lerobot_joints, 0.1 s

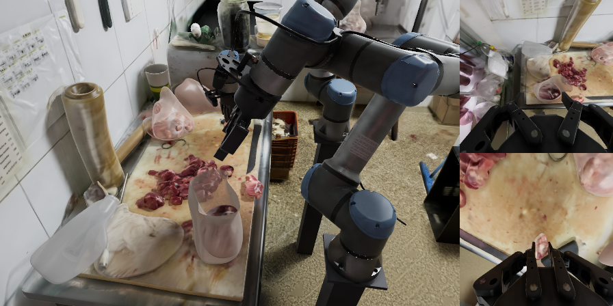R joints -62 -98 -124 -48 90 -7, 456 -236 78, 0 -1 -100, 57 -82 1, 27. L joints -46 -53 -110 -84 71 41, 375 386 442, 49 0 -87, -2 -100 -2, 88. Camera 275 928 861, 12 -77 -62, -99 -15 0
{"right_j1.pos": -61.6, "right_j2.pos": -97.7, "right_j3.pos": -124.2, "right_j4.pos": -48.3, "right_j5.pos": 90.0, "right_j6.pos": -7.1, "right_grip.pos": 31, "left_j1.pos": -46.0, "left_j2.pos": -53.5, "left_j3.pos": -110.1, "left_j4.pos": -84.2, "left_j5.pos": 70.6, "left_j6.pos": 40.8, "left_grip.pos": 100}

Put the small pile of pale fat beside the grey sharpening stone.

{"right_j1.pos": -63.3, "right_j2.pos": -97.6, "right_j3.pos": -124.6, "right_j4.pos": -47.9, "right_j5.pos": 90.4, "right_j6.pos": -19.9, "right_grip.pos": 0, "left_j1.pos": -46.0, "left_j2.pos": -53.5, "left_j3.pos": -110.1, "left_j4.pos": -84.2, "left_j5.pos": 70.6, "left_j6.pos": 40.8, "left_grip.pos": 100}
